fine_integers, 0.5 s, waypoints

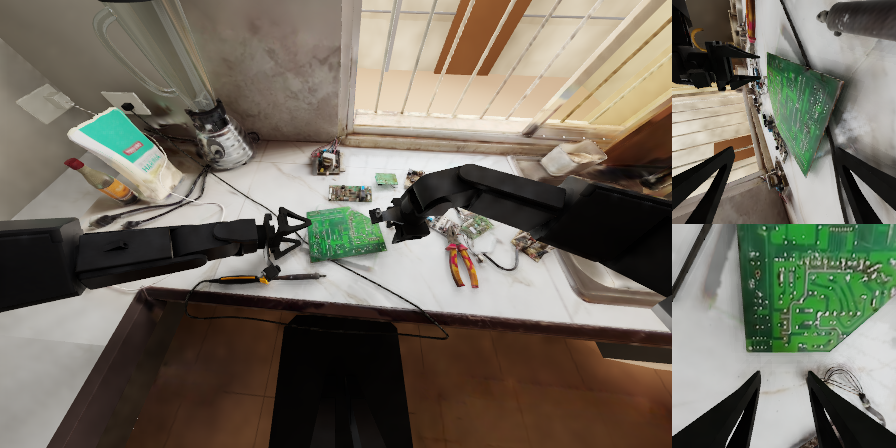R 455 -130 36, -2 21 -98, 99 16 1, 46. L 438 115 61, 30 -86 -40, -12 39 -92, 98. Base. Camera 218 24 492, 50 0 -87, 1 -100 0
45473,-12995,3575,-19262,-22718,-2209,4633,43839,11544,6093,-3946,24510,-15951,9848,0,0,0

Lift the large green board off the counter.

44816,-12904,2626,-19153,-22634,-1948,4637,43902,11923,5280,-3944,24388,-16052,9992,0,0,1
